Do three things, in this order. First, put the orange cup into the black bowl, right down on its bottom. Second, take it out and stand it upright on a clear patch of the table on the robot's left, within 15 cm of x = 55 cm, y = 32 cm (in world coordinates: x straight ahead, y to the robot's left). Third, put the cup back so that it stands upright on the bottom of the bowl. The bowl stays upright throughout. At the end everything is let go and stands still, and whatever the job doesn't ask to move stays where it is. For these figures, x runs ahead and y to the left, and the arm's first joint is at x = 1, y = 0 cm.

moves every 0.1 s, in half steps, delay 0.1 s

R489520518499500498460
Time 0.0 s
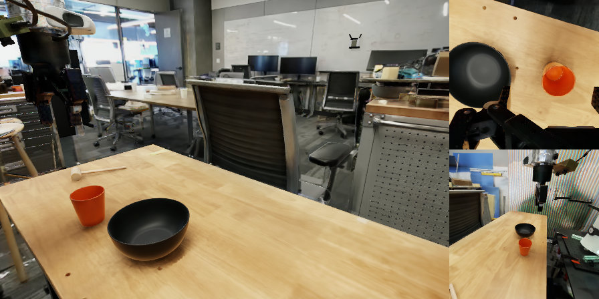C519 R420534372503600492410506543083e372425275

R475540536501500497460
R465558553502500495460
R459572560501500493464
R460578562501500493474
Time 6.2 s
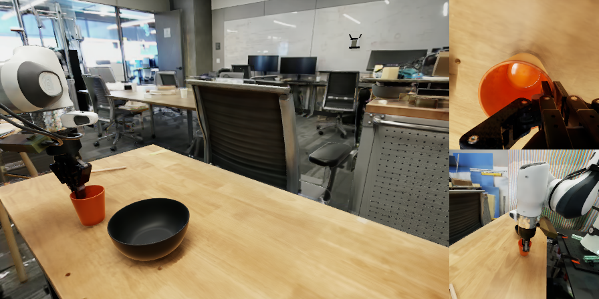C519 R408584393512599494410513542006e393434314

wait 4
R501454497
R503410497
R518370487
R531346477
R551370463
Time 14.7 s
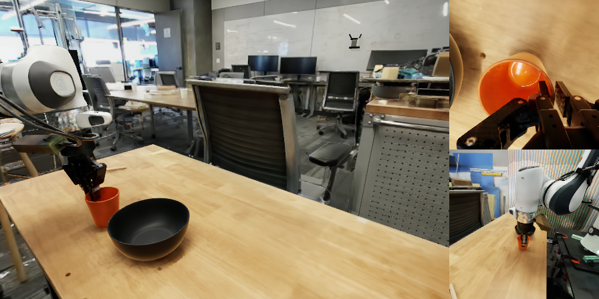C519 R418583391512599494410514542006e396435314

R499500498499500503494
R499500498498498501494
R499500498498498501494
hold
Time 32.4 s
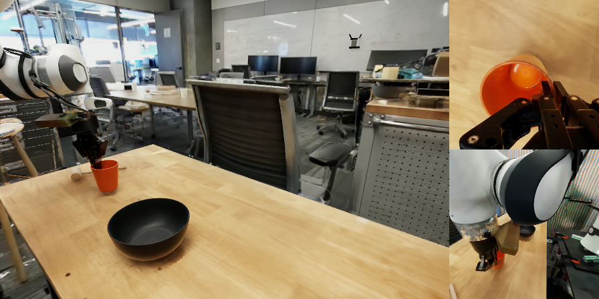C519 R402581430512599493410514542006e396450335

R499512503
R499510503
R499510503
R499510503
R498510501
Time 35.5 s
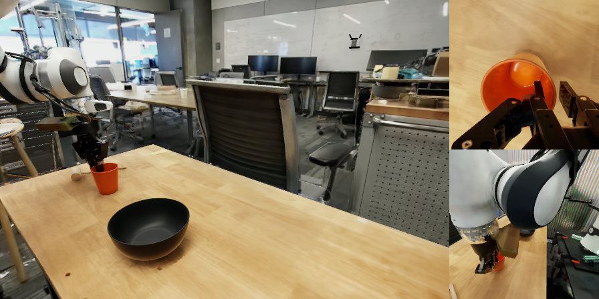C519 R402583431512599494410513542011e396450336

R499500498500500500489
R500500500500500500494
R500500500500500500494
R500500500500500500494
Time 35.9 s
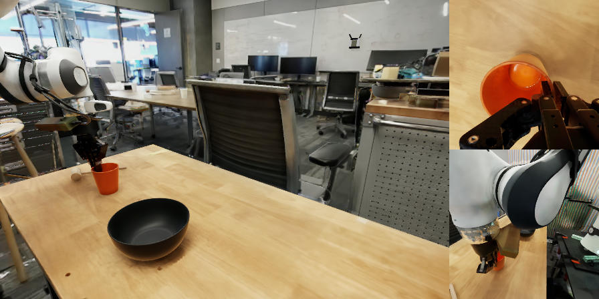C519 R402583431512599494410513542006e396450335

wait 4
R500458500
R500416500
R509376487
R516354468
R528374445
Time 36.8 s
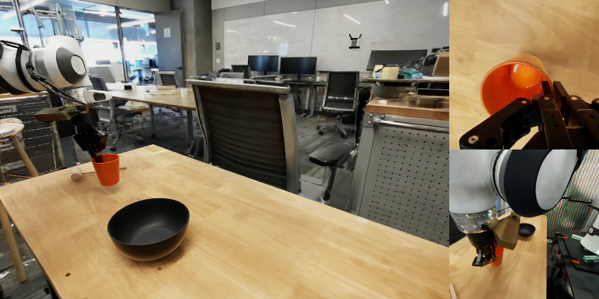C519 R404570431513599496411514544006e394445330

R539406427495496504495
R548436417495496504495
R551466410494496505495
R551482410495496504495
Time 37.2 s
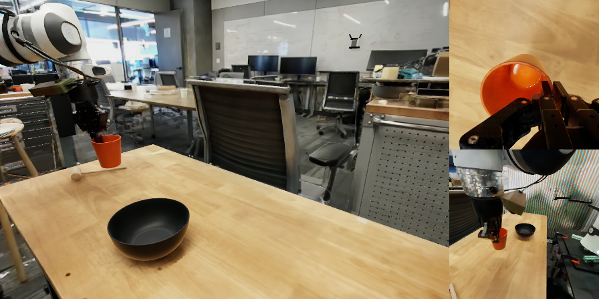C519 R412557422514599495411515544006e392437320

R550490413495496504495
R533494438498494505495
R535494442500494504495
R539494440502494504495
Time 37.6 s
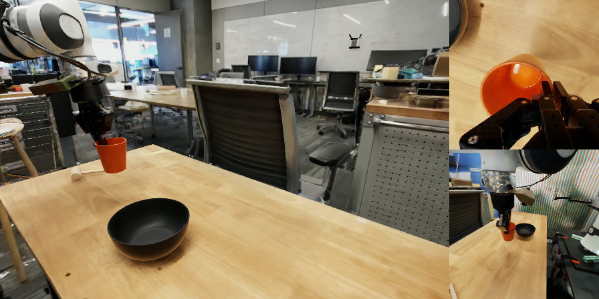C519 R419556411514599493411515544006e392433312

R548494432502494504495
R538494448502496504495
R541492446502496504495
R542492443502494504495
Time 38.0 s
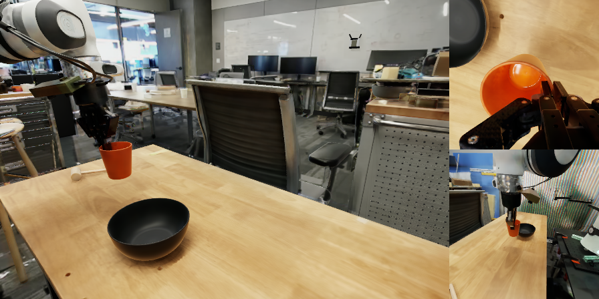C519 R426556402514599493412515544006e391431307

R550492435502494504495
R539492451502494504495
R540490449502496504495
R544490447502494504495
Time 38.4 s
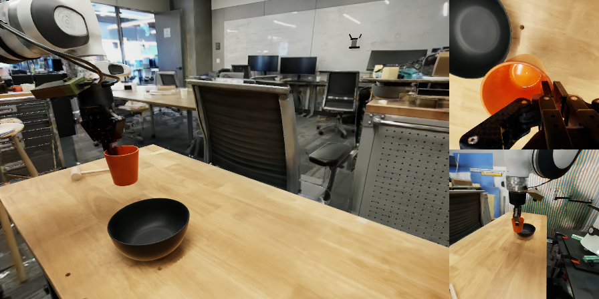C519 R433556393513599493412515544006e390429302

R551492439502494504495
R540492453503494503495
R542494452503494503495
R543496450503494501495
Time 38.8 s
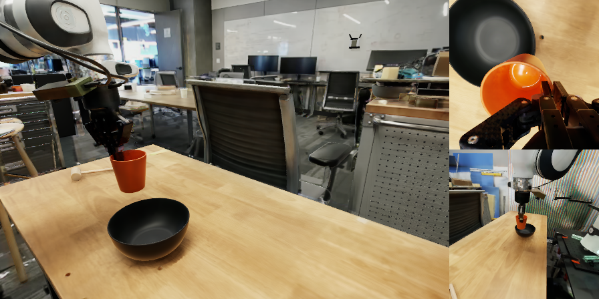C519 R441556384513599493411514544006e389428298

R546496446501494502495
R541496455
R534504464
R528512474503494501495
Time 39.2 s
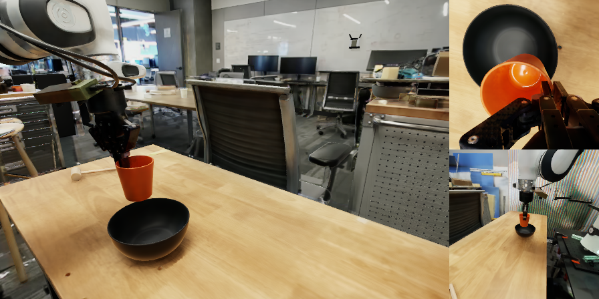C519 R446556377513599493411515544006e388427295

R522516481503494501495
R519516485501494502495
R519514489501494502495
R519510493501494502495
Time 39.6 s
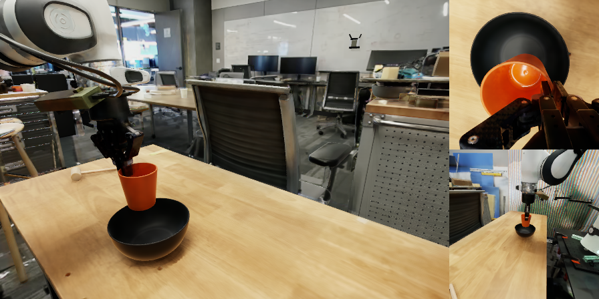C519 R449559372512599493411514544006e389427294

R521510497501494502495
R521512497500494500495
R521512497500494500495
R518512501500494500495
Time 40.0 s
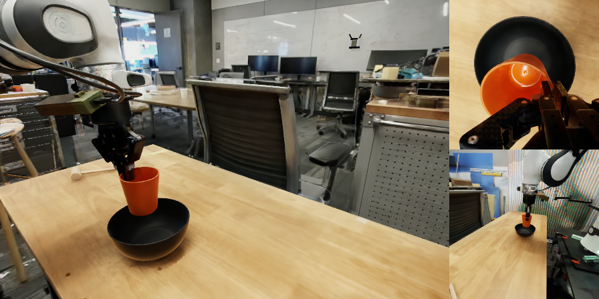C519 R450560370512599494412514545006e389427294

R517510503500492500495
R517506508500492500495
R515504509500492500495
R516504510500494500495
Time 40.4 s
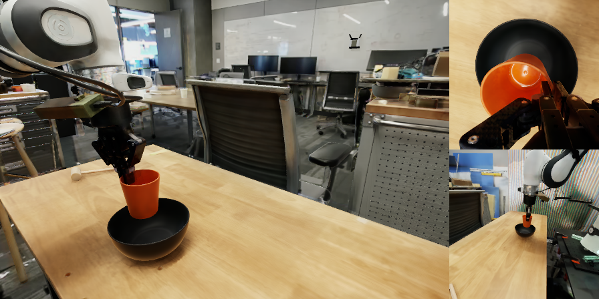C519 R451561369512599494412513545006e389427294

R513504509500494500495
R513504509
R509504509
R507502510
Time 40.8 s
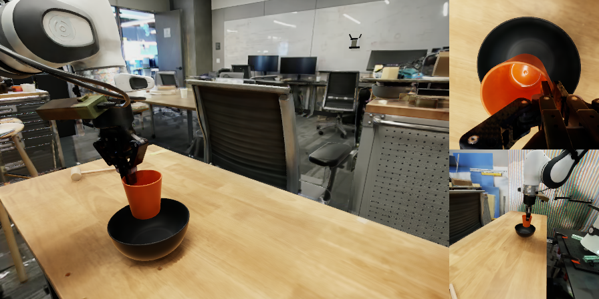C519 R452561369512599494411513543006e390427294

R502500510
R502500508
hold
hold
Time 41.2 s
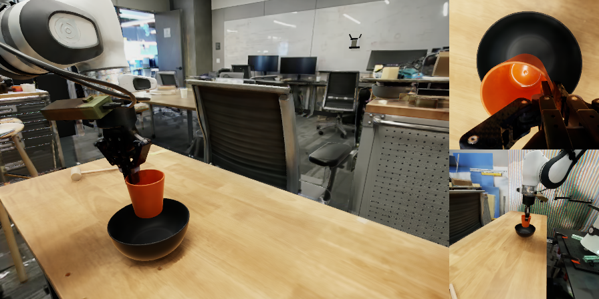C519 R453562371512599495410513542006e391427295

R498498496
R498498496
R498498496
R498498496
R498498496
R498498496
R498498496
R498498496
R497528497
R497552497
R497570497
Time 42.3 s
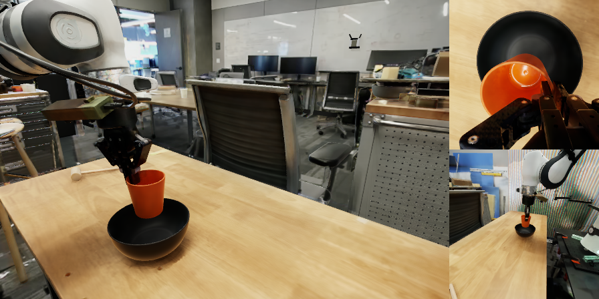C519 R453563370512599494410514541006e392428296

R498578501
R500572504
R501560506
R501548506
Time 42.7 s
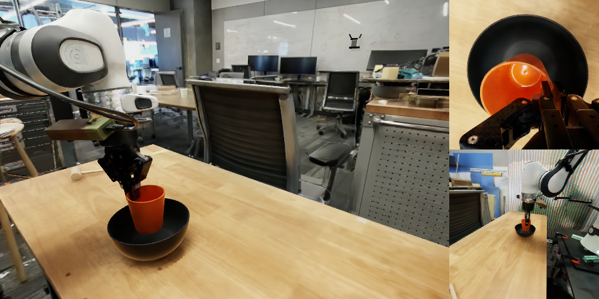C519 R452573369512599493410514541006e396430301

R502538505
R504532505
R504528505
R506528504
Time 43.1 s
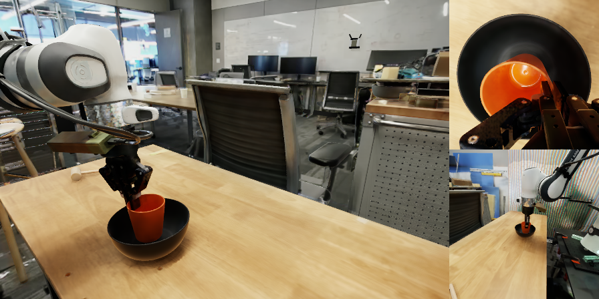C519 R452577370512599493410514541006e399431303

R506528504
R506524504
R506518504
R506512504
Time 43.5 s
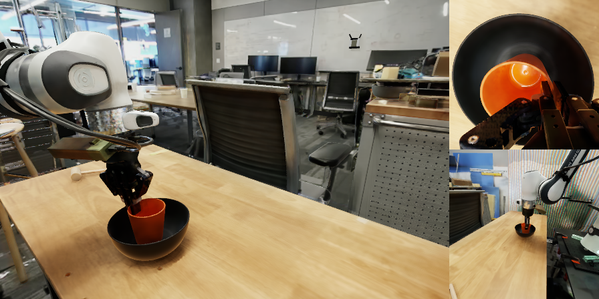C519 R451580369512599493410513541006e401432305

R507510506
R507508506
R504508505
R502506504
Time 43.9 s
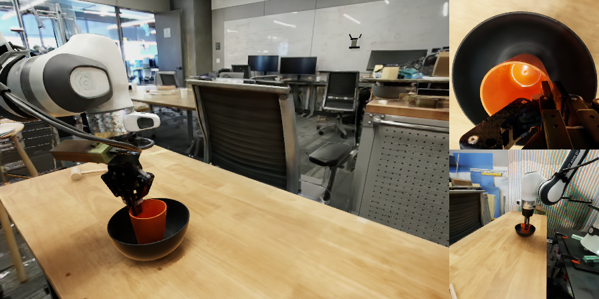C519 R452580370512599494410513542006e401432305

R497504503
R497500503
R496498502
hold
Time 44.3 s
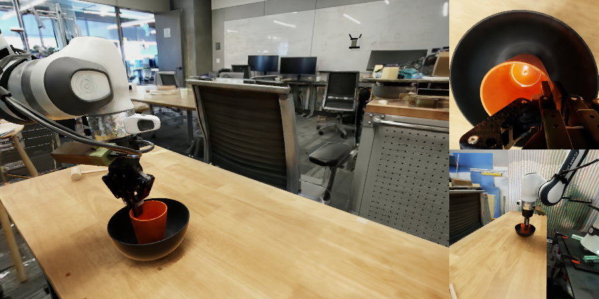C519 R452581370512599494410513542006e402433306

hold
hold
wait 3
R500498500500500500529
R500498500500500500529
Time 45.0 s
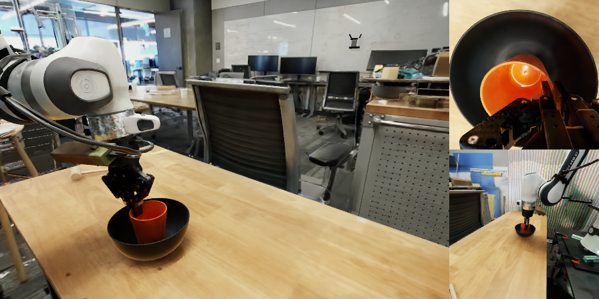C519 R452581370512599494410513542008e402433306

R500498500500500500526
R499498498500500500517
R499498498498500501508
hold
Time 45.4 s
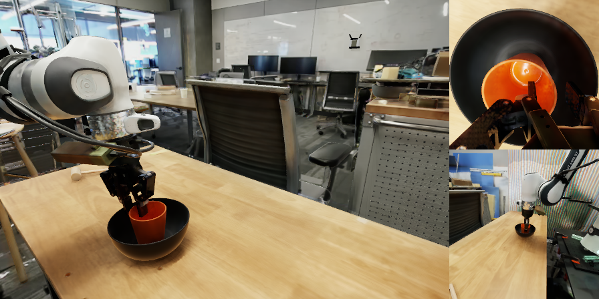C519 R452581370512599494410513542034e402433306

hold
hold
hold
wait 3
R494458501
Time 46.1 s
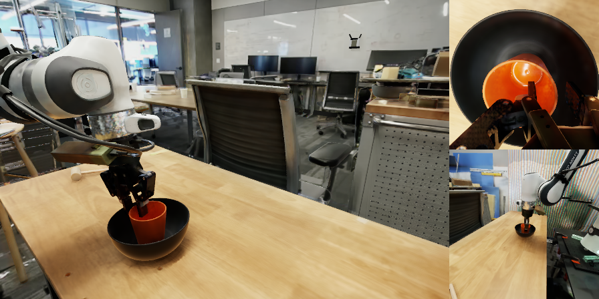C519 R453581370512599494410514542034e401432305

R486416504
R479376498502498499540
R472350491503496501540
R466342474503496501540
